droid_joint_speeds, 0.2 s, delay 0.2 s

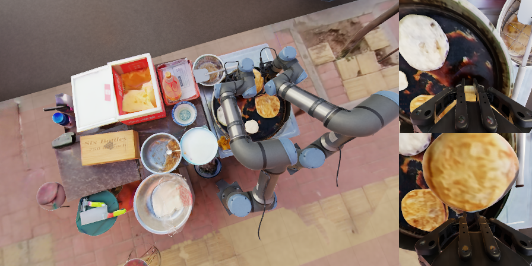R joints -88 -107 -107 -54 92 -65, 567 -358 104, 5 3 -100, 91 -40 4, 24. L joints -113 -127 -75 -65 87 -98, 618 -168 97, 2 -6 -100, 96 -27 3, 24. Camera 315 306 1250, 14 -7 -99, -52 -85 -1

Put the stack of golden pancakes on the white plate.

[0.00, 0.00, 0.00, 0.00, 0.00, 0.00, 0.73, 0.00, 0.01, -0.02, 0.01, 0.00, 0.00, 0.73]
